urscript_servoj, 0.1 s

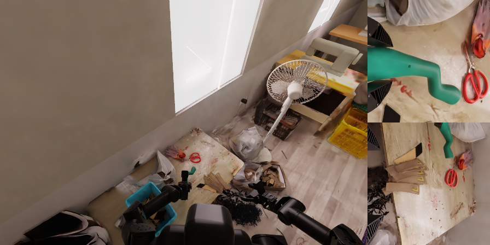R joints 15 -89 19 -119 -65 10 5, 410 -295 234, 57 47 -67, 64 -77 0, 88. L joints -31 29 -59 -89 82 28 57, 487 97 76, 56 -1 -83, -1 -100 0, 51. Camera -62 69 1410, 66 4 -75, 6 -100 0
servoj([0.2598, -1.5561, 0.3290, -2.0744, -1.1330, 0.1724, 0.0905]) # right
rq_move(17) # right
servoj([-0.5435, 0.5098, -1.0336, -1.5570, 1.4266, 0.4883, 0.9900]) # left
rq_move(117) # left

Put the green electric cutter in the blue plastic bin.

rq_move(18) # right
servoj([-0.5441, 0.5156, -1.0312, -1.5633, 1.4280, 0.4900, 0.9894]) # left
rq_move(229) # left
